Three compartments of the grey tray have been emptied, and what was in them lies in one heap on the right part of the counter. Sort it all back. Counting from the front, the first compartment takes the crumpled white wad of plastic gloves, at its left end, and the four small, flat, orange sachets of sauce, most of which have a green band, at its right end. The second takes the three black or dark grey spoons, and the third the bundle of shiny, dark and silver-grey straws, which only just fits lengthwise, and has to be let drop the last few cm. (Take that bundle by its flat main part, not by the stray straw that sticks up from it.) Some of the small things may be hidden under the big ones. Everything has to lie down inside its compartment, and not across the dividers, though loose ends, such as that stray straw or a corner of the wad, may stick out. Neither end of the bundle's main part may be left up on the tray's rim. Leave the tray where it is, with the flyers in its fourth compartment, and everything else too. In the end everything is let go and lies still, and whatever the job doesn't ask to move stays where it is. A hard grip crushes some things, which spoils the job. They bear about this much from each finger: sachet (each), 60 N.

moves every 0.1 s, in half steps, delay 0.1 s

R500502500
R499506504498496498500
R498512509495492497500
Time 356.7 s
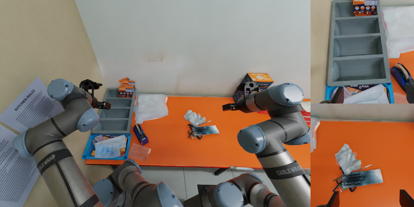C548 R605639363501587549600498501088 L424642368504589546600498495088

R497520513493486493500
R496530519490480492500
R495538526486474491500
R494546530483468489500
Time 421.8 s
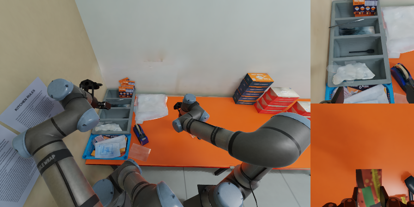C548 R548724392496600501592503539035 L424642368504589546600498495088

R218460568500522508490
R288474543499516506490
R235470533497520507490
R298480519497514505490
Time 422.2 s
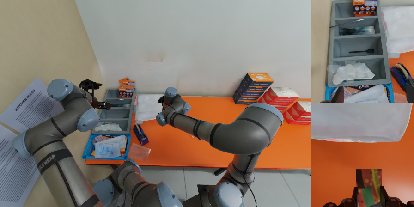C548 R514719402493600502595506530035 L424642368504589546600498495088

R242476506495518507490
R201476483496522509490
R251480481495518507490
R227482462495520507490
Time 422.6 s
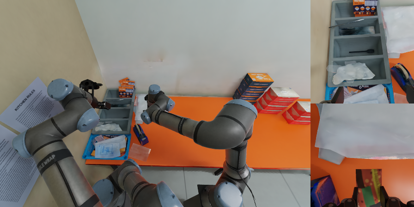C548 R487716403491600501597509524035 L424642368504589546600498495088

R229486443493520507490
R288490449495516505490
R293492438495516505490
R322496438495514505490
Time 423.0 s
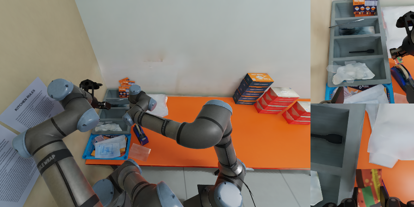C548 R456714398487599500598512516035 L424642368504589546600498495088

R356498446495510503490
R400500459496508503490
R440502474
R468504484
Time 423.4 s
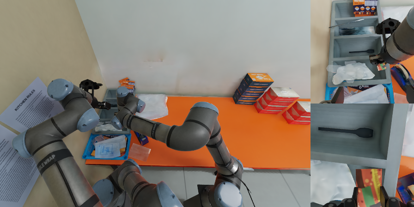C548 R438713392486599499598514511035 L424642368504589546600498495088

R484504491
R493504493
R497504496
hold
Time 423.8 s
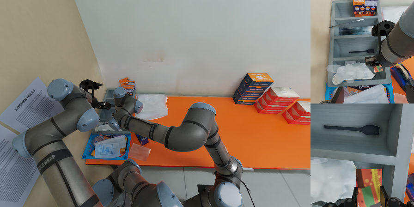C548 R435713391485599499598515510035 L424642368504589546600498495088

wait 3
R502512498501494496490
R501522494501490494490
R500534490502486491490
R497540486502484489490
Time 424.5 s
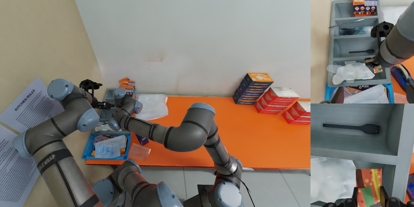C548 R435715390487599499598513512035 L424642368504589546600498495088

R497538486502484489490
R498540488502484489490
R498542492502484489490
R499544494504482489490
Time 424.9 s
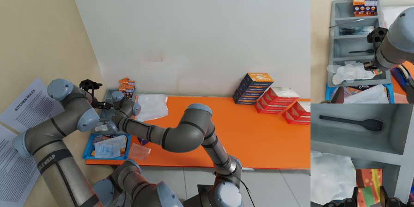C548 R435719389491600498598509518035 L424642368504589546600498495088

R499536496502486491490
R498536498502486491490
R498538500502484489490
R498542500502484489490
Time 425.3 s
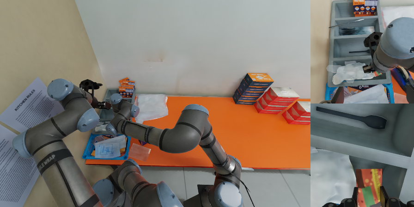C548 R435724388495600499597505524035 L424642368504589546600498495088

R500534500502486491490
R500528500503490493490
R500520500501494496490
R500516500
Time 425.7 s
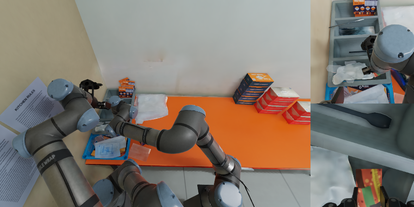C548 R435729388499600499595501530035 L424642368504589546600498495088

R498512500
R498508500500500500514
R498504502500500500507
R498500502500500502507
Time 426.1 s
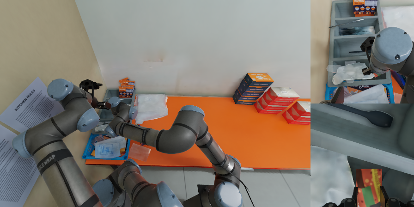C548 R435730388500600499595500531035 L424642368504589546600498495088

R498500502502500502507
R498486502502500502507
R501476504
R501462504
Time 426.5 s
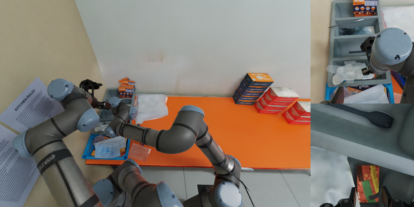C548 R435731388500600500595500531042 L424642368504589546600498495088

R501452504
R499450506
R500448512500500500480
R502450518500500500480
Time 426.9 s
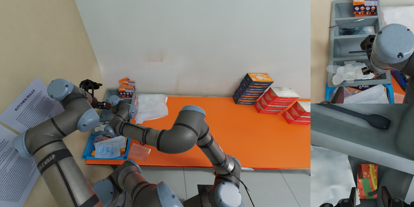C548 R435727388500600500595500531042 L424642368504589546600498495088

R502450522500500500480
R503452524
R502462518500500500489
R501472514
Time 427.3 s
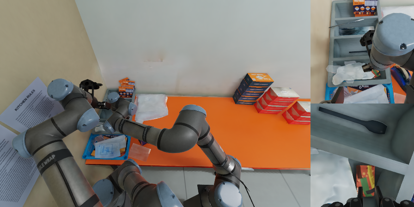C548 R435722390500600500595500531022 L424642368504589546600498495088

R502482508
R501488506
R501494504
R500494502
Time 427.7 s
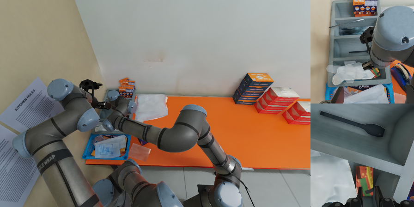C548 R435719391500600500595500531022 L424642368504589546600498495088

R500496502
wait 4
R507500503
R523500514500498500500
R551502530500494500500
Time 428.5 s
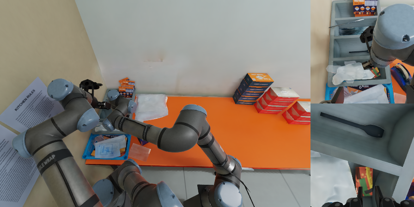C548 R436719392500600500595500531022 L424642368504589546600498495088

R588504550500488500500
R626504568500482500500
R665506581500476500500
R702508590500472500500
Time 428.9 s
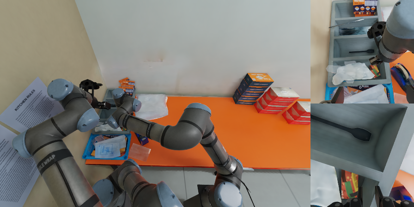C548 R447719399500600500593500536022 L424642368504589546600498495088

R737512591500468500500
R689510568500476500500
R713512563500472500500
R736514554500470500500
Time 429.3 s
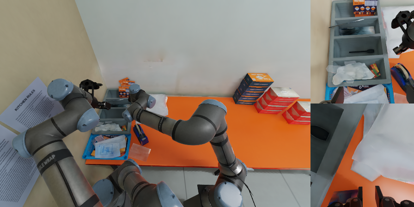C548 R469720408500600500589500546022 L424642368504589546600498495088

R773518547500464500500
R723516532500472500500
R742518518500468500500
R758522503500466500500
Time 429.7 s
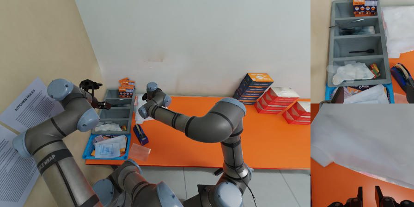C548 R501722414500600499581500558022 L424642368504589546600498495088

R706518497500474500500
R727522482500470500500
R742526465500468500500
R763530447500464500500
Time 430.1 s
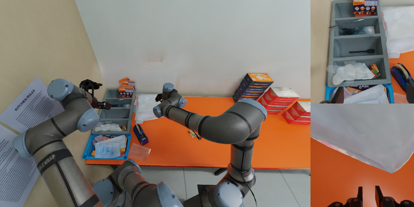C548 R529724414500600499573501568022 L424642368504589546600498495088

R709524451500472500500
R710526437500470500500
R703528424500470500500
R706530411500470500500
